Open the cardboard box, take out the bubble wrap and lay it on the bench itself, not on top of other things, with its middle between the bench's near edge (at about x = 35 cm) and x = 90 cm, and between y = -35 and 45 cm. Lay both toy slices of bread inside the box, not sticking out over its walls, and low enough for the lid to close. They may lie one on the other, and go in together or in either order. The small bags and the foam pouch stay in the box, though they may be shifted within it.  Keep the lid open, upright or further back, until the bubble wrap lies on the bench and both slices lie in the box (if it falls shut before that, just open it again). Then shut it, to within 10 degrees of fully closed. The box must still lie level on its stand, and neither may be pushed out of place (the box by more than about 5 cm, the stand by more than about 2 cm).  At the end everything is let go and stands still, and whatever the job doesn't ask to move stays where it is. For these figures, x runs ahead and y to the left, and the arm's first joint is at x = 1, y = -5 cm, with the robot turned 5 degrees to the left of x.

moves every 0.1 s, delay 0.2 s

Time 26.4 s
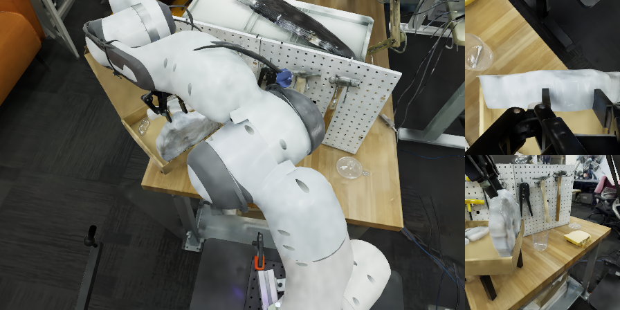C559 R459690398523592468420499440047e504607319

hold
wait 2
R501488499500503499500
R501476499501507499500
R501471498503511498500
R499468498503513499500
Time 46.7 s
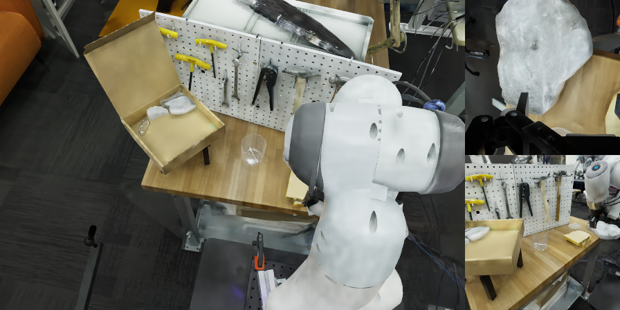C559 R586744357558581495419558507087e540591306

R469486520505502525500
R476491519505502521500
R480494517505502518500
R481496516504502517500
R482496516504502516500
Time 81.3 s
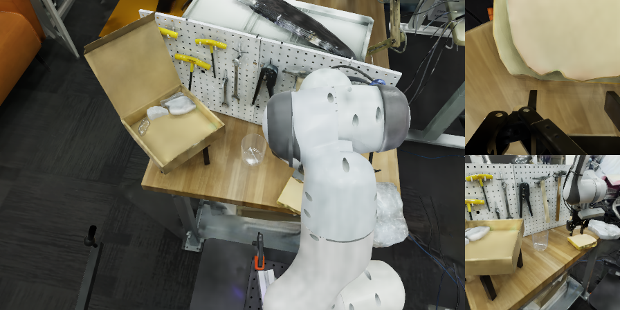C559 R568767380501600500417501556070e535607330

R494505493502503499500
R493500491503504500500
R492498488502506500500
R493496484502508500500
R498481489501505500500
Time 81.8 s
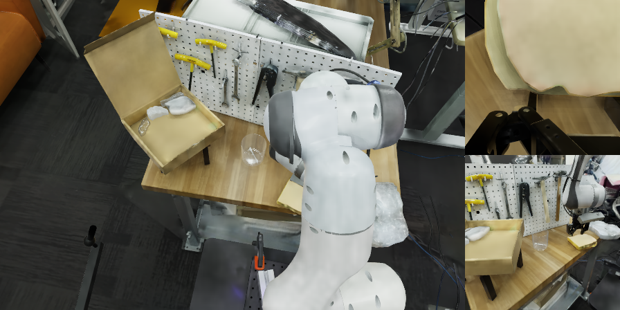C559 R567772379501600500419501558070e536610333

R501466496501501500500
R498447497500495501500
R490432495499491502500
R475431490497486504506
R463436485496482506506
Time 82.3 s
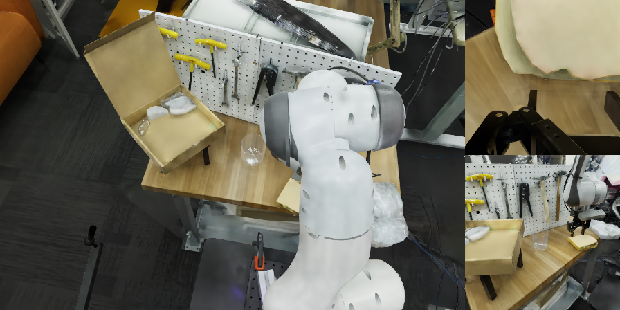C559 R570766379503600499419503559070e534606329

R455445481495479507511
R454452481495477506505
R458457482495478506509
R461460484496479506505
R468468486497483505506
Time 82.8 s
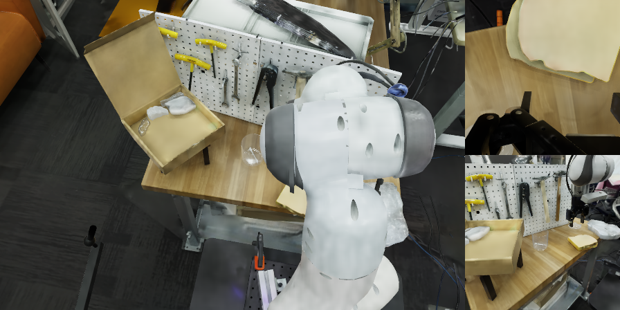C559 R560746379500600493407503536081e532593312

R474474487498486505500
R482482488499491504500
R488489490499495503500
R492493491500497503500
R493495492500497502500
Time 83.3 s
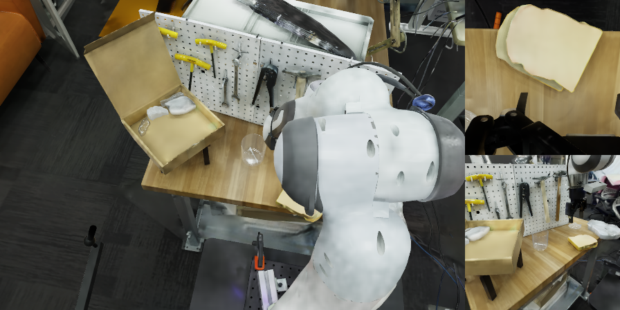C559 R551737377498599488402500519087e536589302

R494495492500497502500
R494494492500497502500
R494494493501498502500
R495494495
R497496497
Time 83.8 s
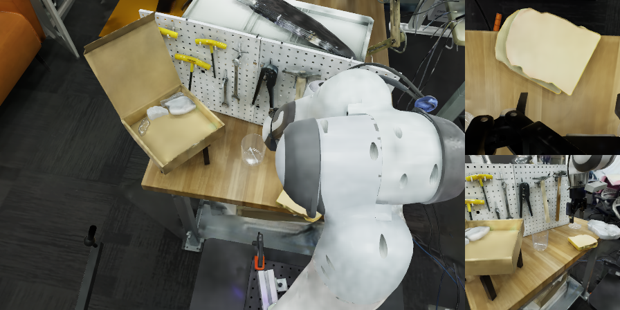C559 R550736376498599488401500517087e536588301

R499498499
hold
R501501502
R501502502
R501502502
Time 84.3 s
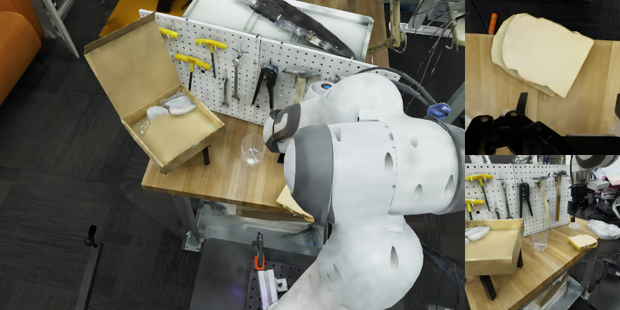C559 R549735374496599489401498516087e538587298

R501502502
R501502502
R501502502
R501502502
R501502502
R501502502
R501502502
R501502502
R501502502
R501502502
R501501502
R500500502
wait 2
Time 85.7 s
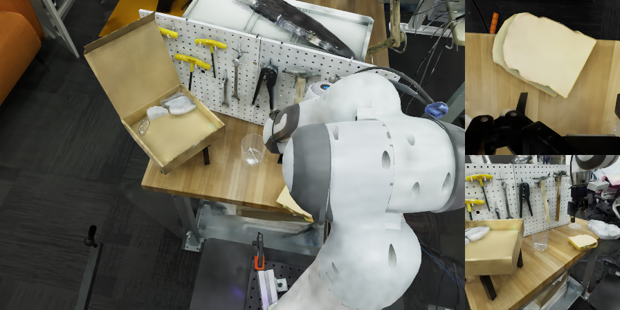C559 R549735374497599489401499516087e538587299

hold
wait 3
R499501498499500500500e499501502
R496505494496498498500e496502504
R492510487493495494500e491503509
R489517479489491489500e485506513
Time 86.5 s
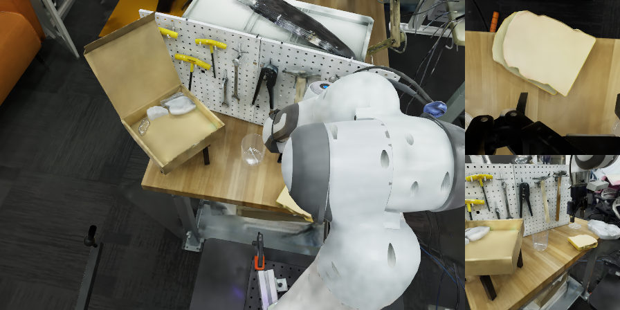C559 R549735375497599489401499516087e537588299

R488522473486488484500e479508518
R489525469485486480500e473511522
R492526467485483476500e468514524
R497526468485481473500e465517525
R501524470487479470500e463519525
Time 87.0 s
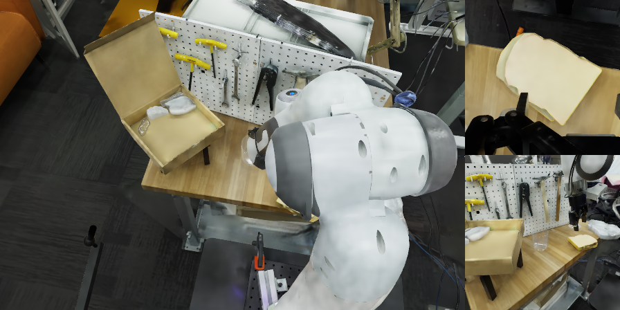C559 R545742366516596477401517501087e532590304

R505521476490477468500e461522525
R506518483494476468500e461523523
R505515491498474469500e461524520
R503512498501473472500e463525517
R500510504503473475500e465524514
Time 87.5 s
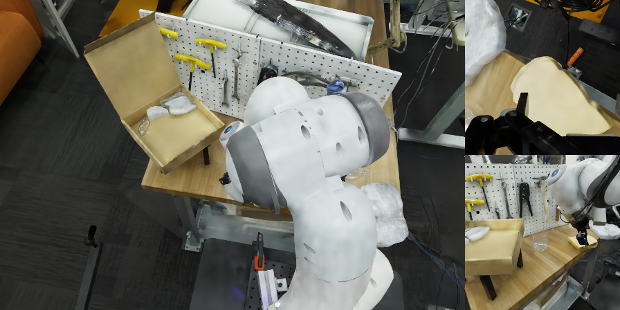C559 R544750356558578477420551470087e519596312

R496509509505475479500e468523511
R493507511506477483500e472521509
R492506512506480486500e477518507
R493504510505484490500e482514505
R496501507504489493500e489509503
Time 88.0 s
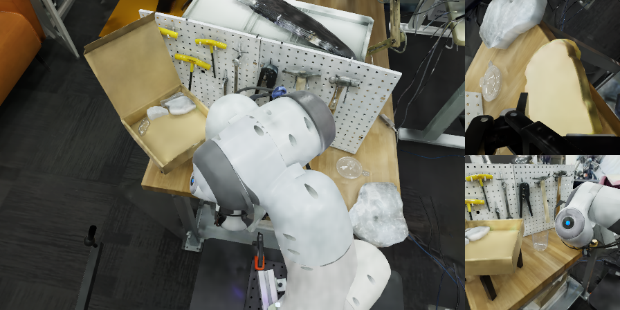C559 R541755358581558506451573451087e506605317

R500498504502494495500e494504501
R504496502501497496500
R505494501500499497500
R506494500
R506495499
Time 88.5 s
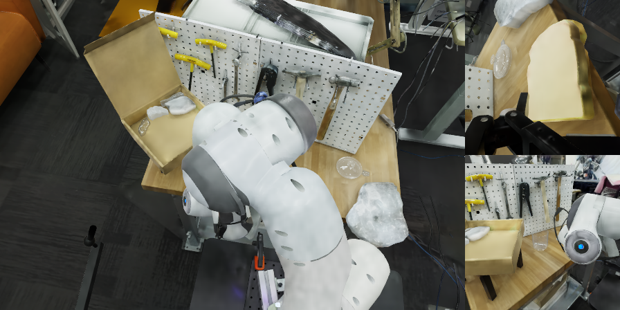C559 R538757361583553518462577449087e502608318

R505496499
R503497498
R502498498
R501499498
R501499498
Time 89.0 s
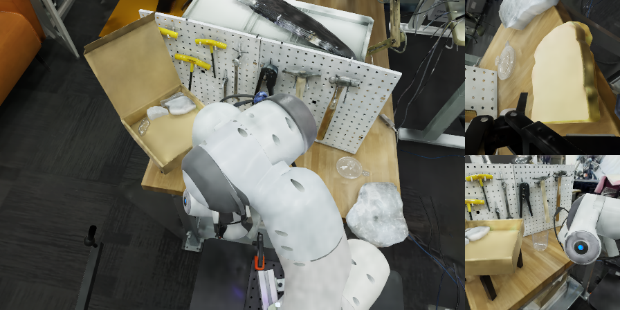C559 R540756361584551519464578450087e502608318

R501499498
R501499498
R501499498
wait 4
R510509498
R521519496
R529528494
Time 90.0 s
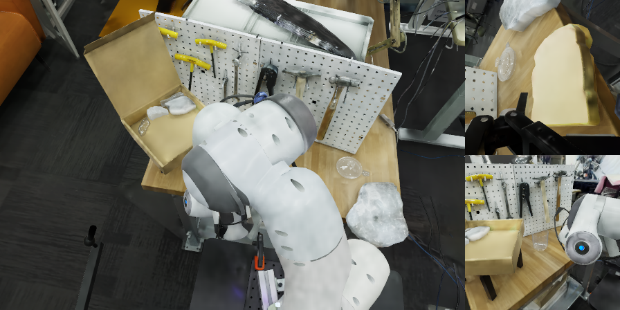C559 R540756361584551519464578449087e502609319

R538533493
R542534494501503502500
R543528497501503502500
R542522499501503502500
R536516500501503502500
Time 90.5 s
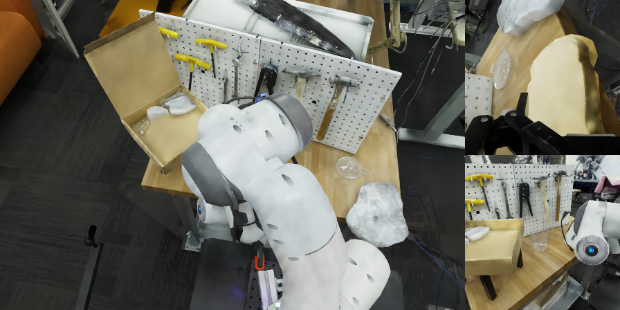C559 R551762359584550520467578448087e502612323

R529513499501503503500
R518510499501503503500
R510509498501503503500
R505508498502503502486
R503508498502502502486
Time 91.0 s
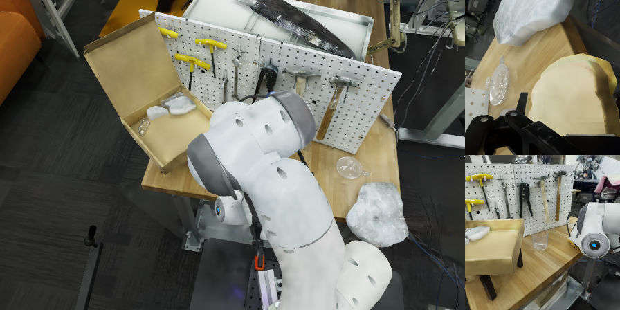C559 R562765359585550519466578447087e503616327

R503508498502502502487
R503508498501502502500
R503507498
R503505500
R502503501
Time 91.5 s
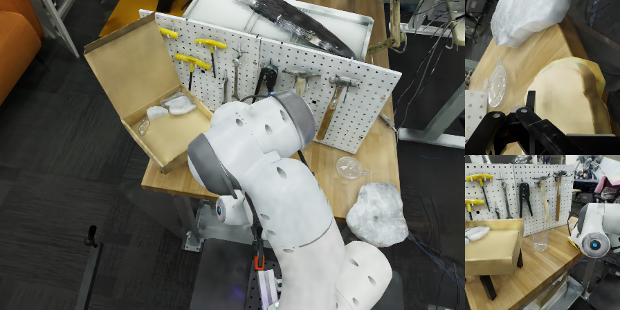C559 R562766358584550519465578448073e503616328

R501502503
R500501503
R499500503
R499497502502500499494
R499494502503500498494
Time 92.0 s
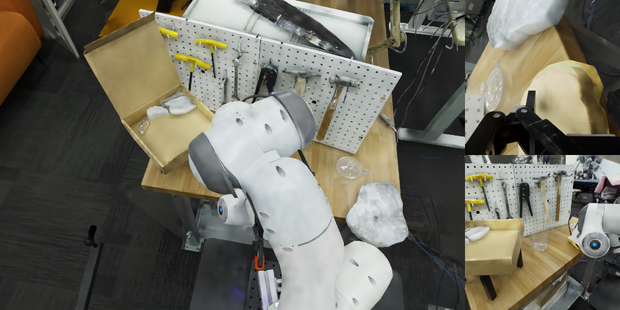C559 R563767358584551518464578449073e504617328

R500489501506500496491
R500485501508500494500
R499481501509499492490
R498479500510498491493
R498478500509498491483
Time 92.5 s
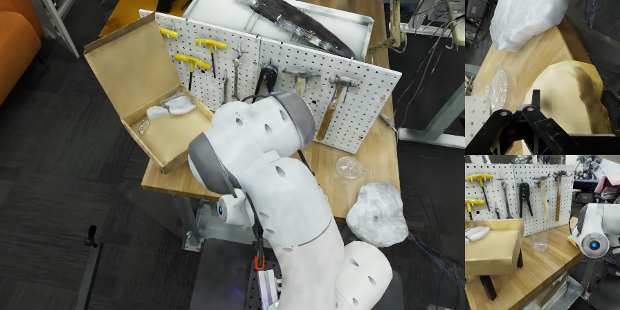C559 R564766359585549519464580453064e503617328

R499476502509499490489
R499477503508499492476
R501476506508500492485
R500480503505500494466
R499483500503501496478
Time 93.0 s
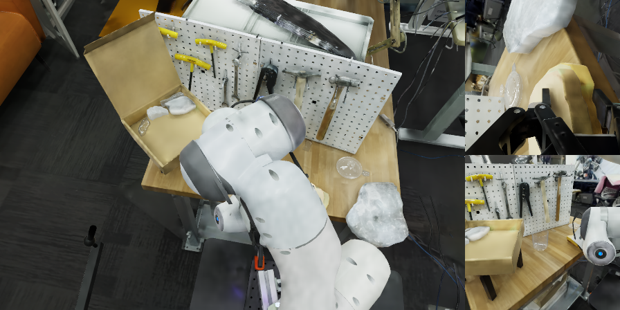C559 R563763358587542524469586459041e500618326

R498483498502501497467
R498482498502501497468
R498472498502501497468
R497463497502501497468
R497453496
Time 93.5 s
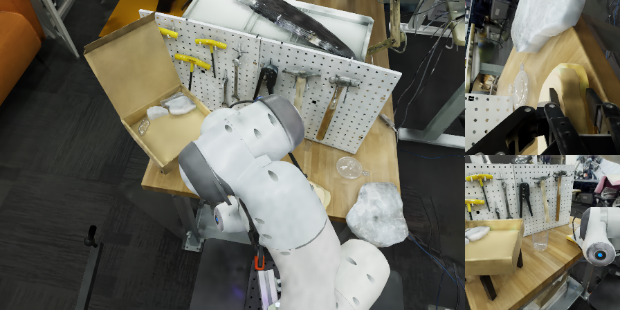C559 R564761360588540526472588461032e500617326

R497445493
R498453490
R498463488
R499474486
R499481487498501498490
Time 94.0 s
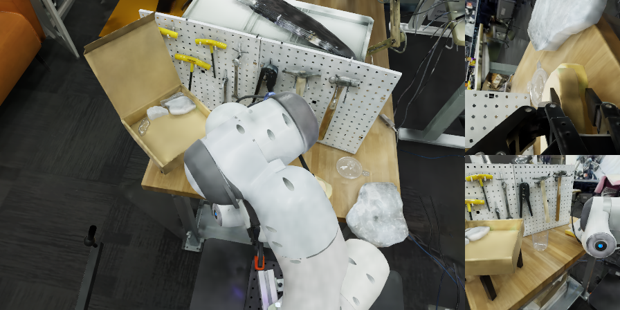C559 R563752362588539527472589464030e503610321

R500485488498501497490
R499486490498501497490
R499487492499501497490
R498489495
R499493497
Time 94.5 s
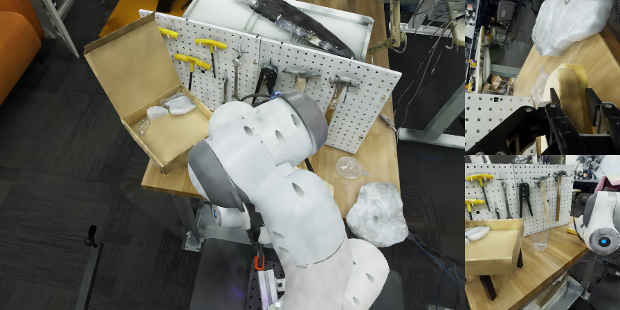C559 R563748360589538526473589463030e505607318

R500497499
hold
R501501501
R501502501
R501502501
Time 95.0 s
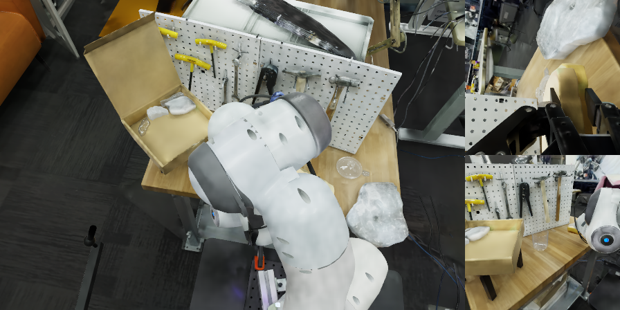C559 R563745359589537526474589463030e505604316

R500502501
R500502501
R500502501
R500502501
R500502501
R500502501
R500502501
R500502501
R500502501
R500502501
R500502501
R482489506498498501490
R464475510497495501490
R447462515497493502490
R437450516497491502490
R434444515497490503490
R435443513497489503490
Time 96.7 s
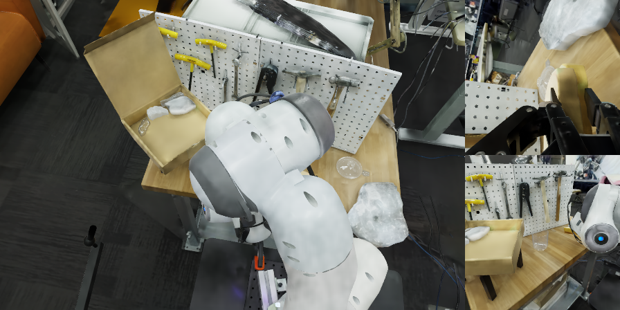C559 R554742362589538527475588459029e507602312

R438444512497490503490
R439446512497490503490
R439448512497490502490
R439449513497490502490
R438450513497490502490
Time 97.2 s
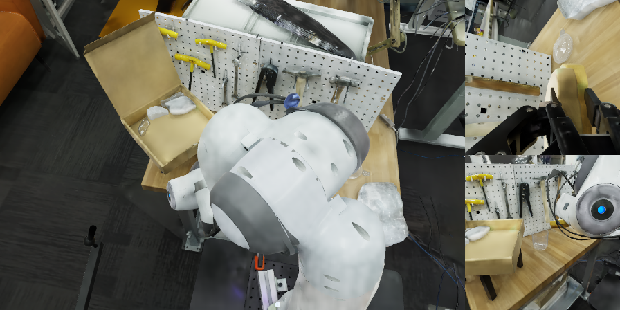C559 R531723369584542535477585452029e513592299

R438450514497491502490
R444457514497491501490
R450463514497492501490
R455470514497493501490
R457476516498493501490
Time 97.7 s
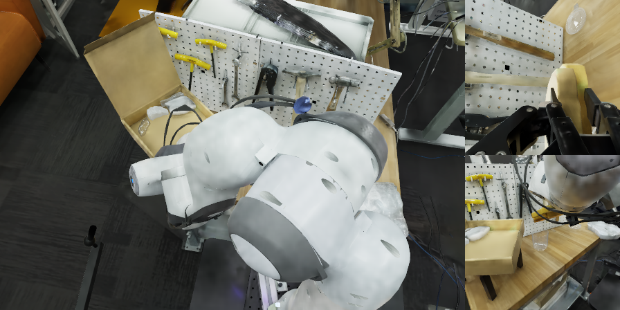C559 R509707376579546542481582446029e517589292

R457479519498493501490
R457482520498494501490
R456488524498494500490
R455494528498494500490
R453499530497493500490
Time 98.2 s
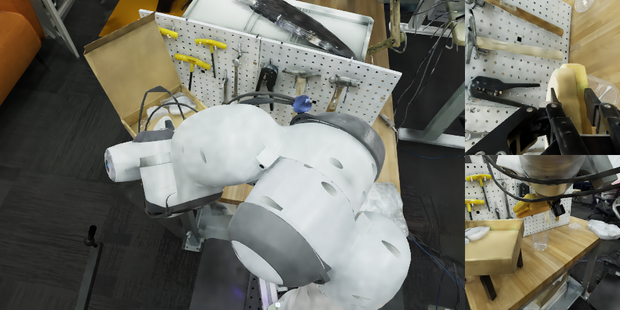C559 R495698383574549546484579442029e516589291

R463502523498495500490
R462504524498495500490
R461505527498494501490
R456504531497493501490
R463504526498494502490
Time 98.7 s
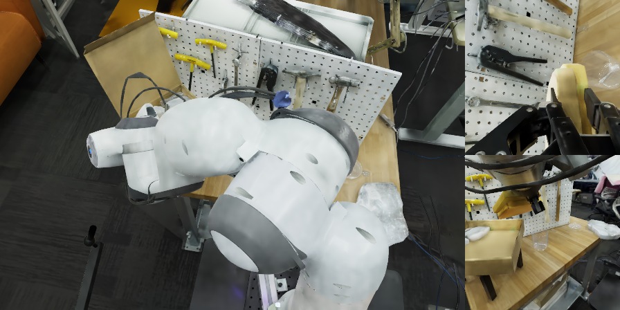C559 R484696392571550549487578438029e510592296

R463504528498494502490
R461504530498494502490
R457504534497493502490
R465504528498494502490
R466513527498495502490
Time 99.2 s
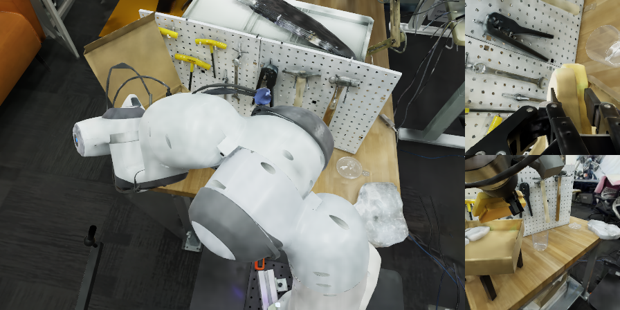C559 R472696402568552552491576435028e504597300

R466522527498495502490
R471520521498495502490
R478528515499496501490
R485534508
R488538505
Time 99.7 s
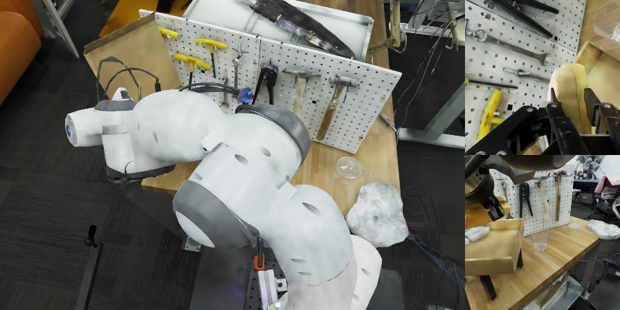C559 R464700410565554554493574433028e499602305

R489538504
R489531505502499503490
R489524506503499503490
R489522503497499503490
R489523499490498504490
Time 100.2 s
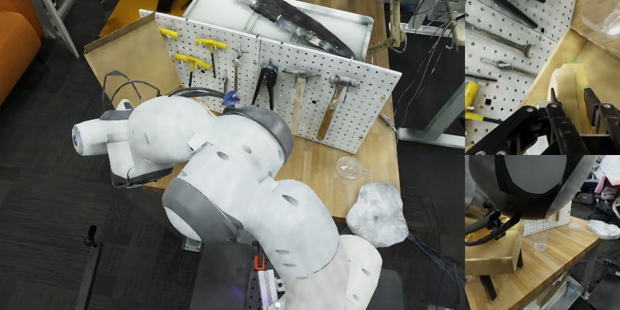C559 R463713410565555553495572431028e494607309

R489526497482498504514
R489534495475498505513
R489539490476498505532
R489542486480498504527
R483518486489498502533
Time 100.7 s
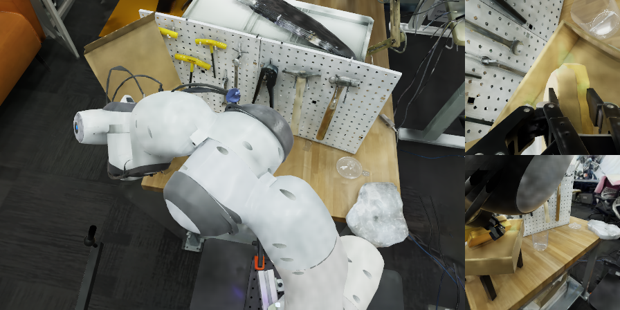C559 R463717410564564543492561421037e495609312

R476496484495498502525
R476468488498497502516
R481447491500497501505
R484437497501493501505
R483435501502489501500
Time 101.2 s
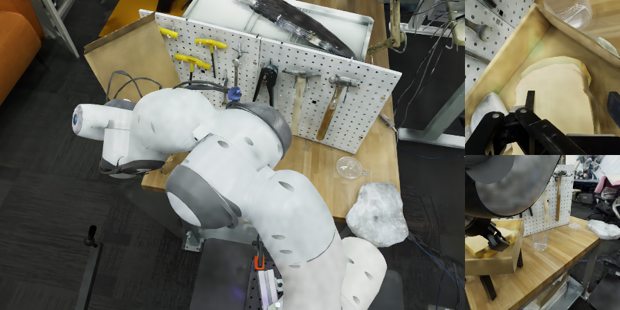C559 R459720406562571534491549413075e495610314

R478441505504482502500
R474448507505477502500
R473455509507474502500
R474461509507473502500
R480470506506478501500
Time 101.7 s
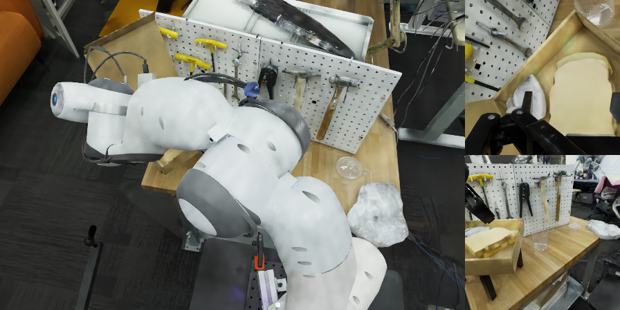C559 R451699410553572545503551414079e500603309

R484476504505482501500
R491485501504487500500
R494491500503491500500
R497495499503494500500
R497496500503495500500
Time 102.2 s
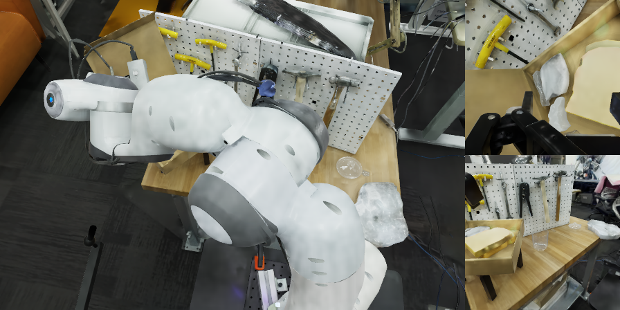C559 R444690413541571557519554418079e505598305

R497496500503495500500
R497496500503495500500
R499497499503496500500
R500497498
R501498498
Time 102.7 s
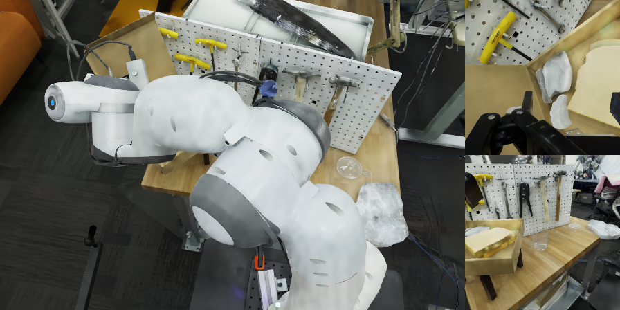C559 R444689413539570559522555420079e505598304

hold
hold
hold
R498501501
R498501501
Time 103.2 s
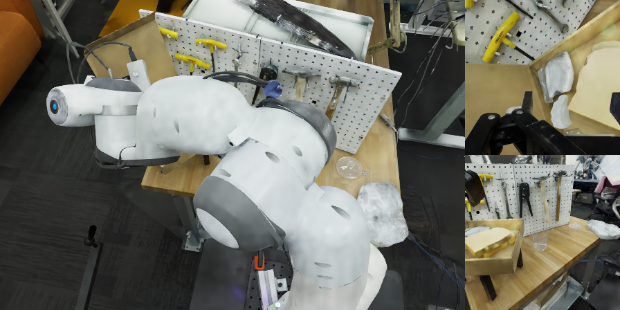C559 R444688412538569561524556421079e506597303

R498501501
R498501501
R498501501
R498501501
hold
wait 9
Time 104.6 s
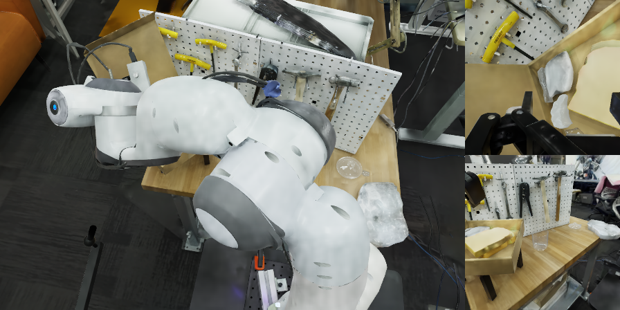C559 R444689412538569561523557421079e506597303

hold
hold
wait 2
R486485510500496500500
R472470521500491500500
R459457530500487500494
